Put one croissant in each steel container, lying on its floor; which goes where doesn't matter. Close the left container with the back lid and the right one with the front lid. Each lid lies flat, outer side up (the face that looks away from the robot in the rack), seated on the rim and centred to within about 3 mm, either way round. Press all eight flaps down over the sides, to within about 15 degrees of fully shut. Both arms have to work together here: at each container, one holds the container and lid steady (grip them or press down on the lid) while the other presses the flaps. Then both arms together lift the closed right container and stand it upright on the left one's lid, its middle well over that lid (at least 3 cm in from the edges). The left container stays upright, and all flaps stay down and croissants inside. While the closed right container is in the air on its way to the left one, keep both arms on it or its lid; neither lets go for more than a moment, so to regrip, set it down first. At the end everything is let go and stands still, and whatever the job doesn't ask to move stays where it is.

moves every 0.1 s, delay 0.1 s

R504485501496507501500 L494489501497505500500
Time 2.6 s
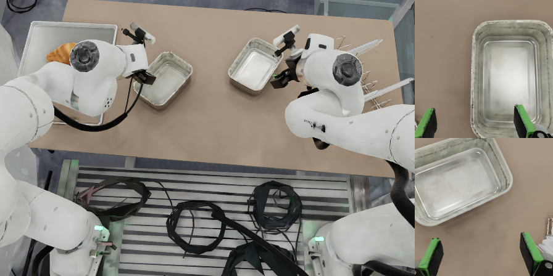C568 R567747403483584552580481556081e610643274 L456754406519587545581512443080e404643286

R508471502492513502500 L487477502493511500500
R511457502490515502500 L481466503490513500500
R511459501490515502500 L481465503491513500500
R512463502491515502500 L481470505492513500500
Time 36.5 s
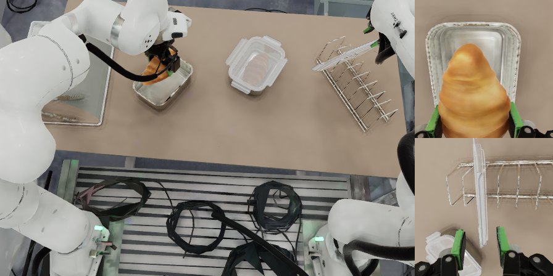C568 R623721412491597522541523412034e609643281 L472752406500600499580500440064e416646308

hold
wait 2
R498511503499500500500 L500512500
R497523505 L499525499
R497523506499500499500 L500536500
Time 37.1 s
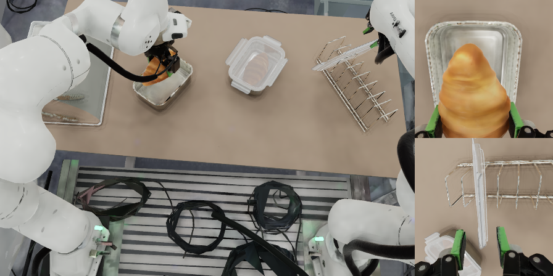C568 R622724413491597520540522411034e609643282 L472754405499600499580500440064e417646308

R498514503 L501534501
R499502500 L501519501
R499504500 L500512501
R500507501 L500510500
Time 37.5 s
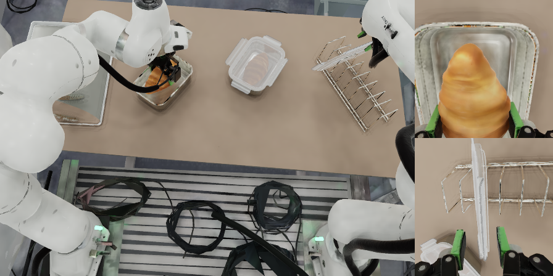C568 R622729414492598520541521411034e609643285 L472766405500600499580500440064e419647313

R499509502 L500513500
R499509502 L501513501
R499508501 L500510501
R499508501 L500509501
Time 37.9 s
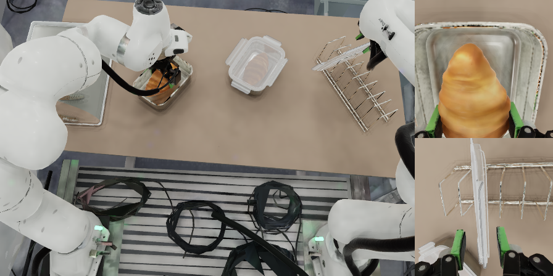C568 R622732415492598519541521411034e610643286 L472770405500600499580500440064e420648314

R499505501 L500506501
R499504501 L500506501
R499504501 L500506501
R499505501 L500507500
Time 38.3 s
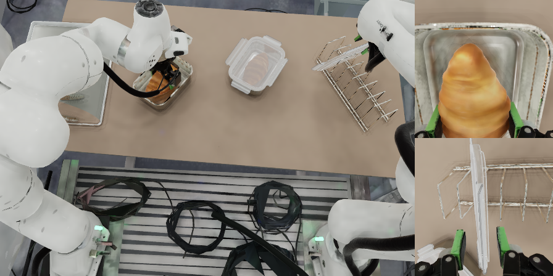C568 R622734415492598520541521411034e610643287 L472772405500600499580500440064e420649315

R499506502 L501508501
R499505501 L500508501
R499504501 L500507501
R499502500 L500504500
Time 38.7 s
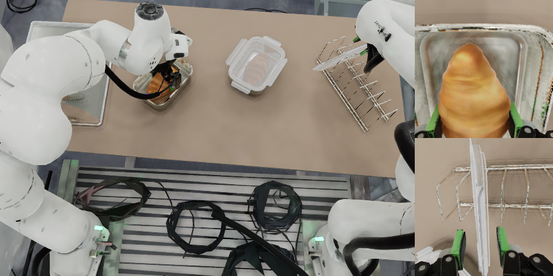C568 R621736415492598519541521411034e610643288 L472775405499600499580500440064e421649317

hold
hold
hold
R499500500500501500466 L500500500501500499514
R499500500500501500466 L500500500501500499509
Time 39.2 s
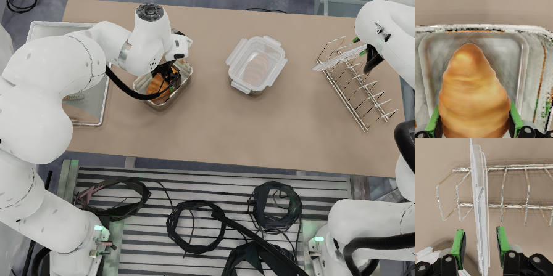C568 R621736416492598520540521411032e610643288 L472775406500600500580500440064e421649317

R500500500500500500469 L500489499500500500509
R501500500500500500479 L500478500500500500505
R501500500500500500488 L500466500
R500500500500500500494 L500464499
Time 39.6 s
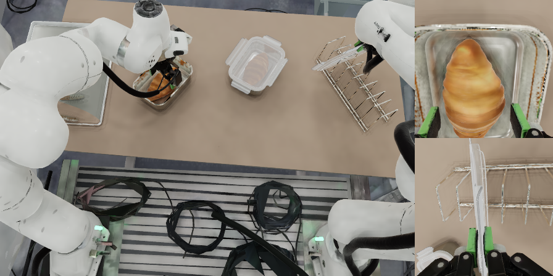C568 R621736416492598520540521411006e610643288 L472769406500600500580500440074e420648314

R500500500500500500494 L500476499
R502484495500500500494 L498475500
R504467490 L495471501
R506457486 L490471502500501499500
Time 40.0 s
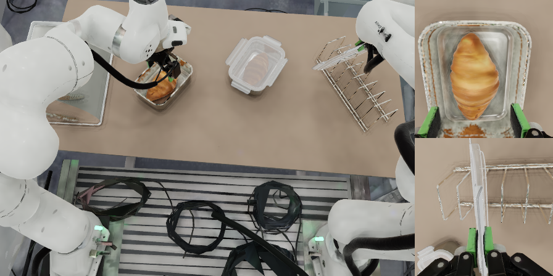C568 R622733415492598520540522411006e610643286 L471758406500600501580501440074e417646309

R505462487 L486482501499503499500
R505469491 L486496501500504499500
R504479495 L492497501
R500476492 L491496501501503498500
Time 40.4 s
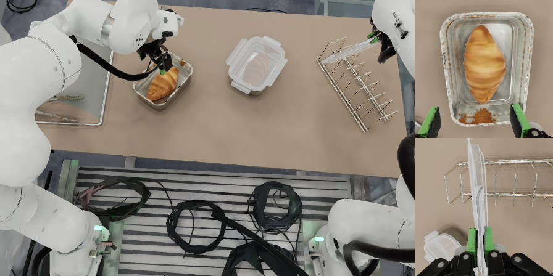C568 R623718410492598520540522411006e608643279 L466751407500600501578500437074e414645305

R497473491 L487498501500504498500
R496464489 L484500503500504498500
R484476491501499501494 L483499503501505498500
R471492496501497502494 L482500502502506498500
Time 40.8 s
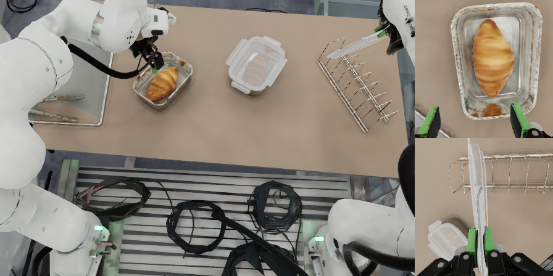C568 R622706406492598520541522411006e607643275 L461750408502600501574499433074e412644303

R463504499502497502494 L478501502502507498500
R465503500503498502494 L480500502501507498500
R467503498503497503494 L482500502501506497500
R466504498502497503494 L481500503501506497500
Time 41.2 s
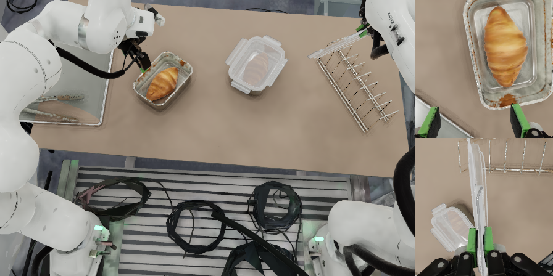C568 R608706406488597523544526414006e606643271 L452749409505600502567499426074e410644301

R466504500502497502494 L480500502501506498500
R465504500503497502494 L482500502501506498500
R465504499503497502494 L483500503501506498500
R466504498503498503494 L482500503501506498500
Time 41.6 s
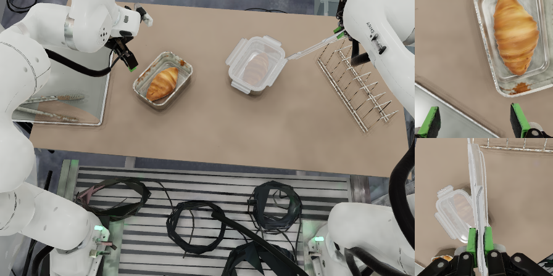C568 R593708406484595525548530417006e605643270 L444749410508600503561498421074e408644300

R466503499502498503494 L482500503501505498500
R465503499502497502494 L483500502501505498500
R465503500502497502494 L483500502502506498500
R465504501503497503494 L483500502502506498500
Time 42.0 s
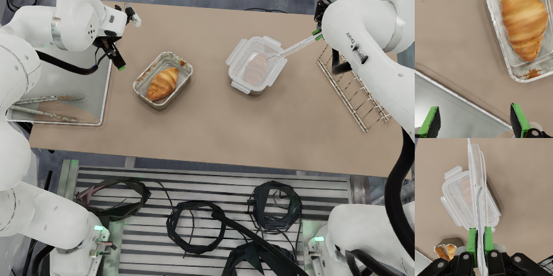C568 R579710406480594528550534421006e605643269 L437749411510599503554498416074e406644299

R466505501503497503494 L485500502501505498500
R466504500503497502494 L486500502501505498500
R465504499502497502494 L491500502501505498500
R465504500502498503494 L493500501501505498500
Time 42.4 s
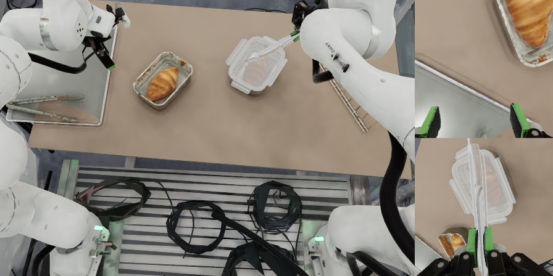C568 R565711406476592531553539425006e604643269 L430749412512599504547498412074e405644298

R466504500502498503494 L496500501501505498500
R465504500502497502494 L496500501501504498500
R465503500502497502494 L496500501501504498500
R465503501503497503494 L496500500501504498500
